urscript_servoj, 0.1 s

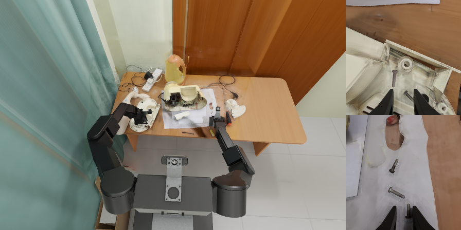R joints -32 25 35 -66 -38 -18 38, 603 -269 15, 72 0 -69, 0 -100 0, 17. L joints 61 -31 -70 44 37 -64 -26, 541 215 42, 9 -46 -88, -98 -18 -1, 21. Camera -139 -5 1194, 54 3 -84, 4 -100 0
servoj([-0.5632, 0.4291, 0.6075, -1.1514, -0.6696, -0.3127, 0.6697]) # right
rq_move(212) # right
servoj([1.0635, -0.5458, -1.2286, 0.7757, 0.6432, -1.1109, -0.4548]) # left
rq_move(202) # left

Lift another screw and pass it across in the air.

servoj([-0.5619, 0.4324, 0.6047, -1.1455, -0.6741, -0.3069, 0.6753]) # right
rq_move(230) # right
rq_move(200) # left
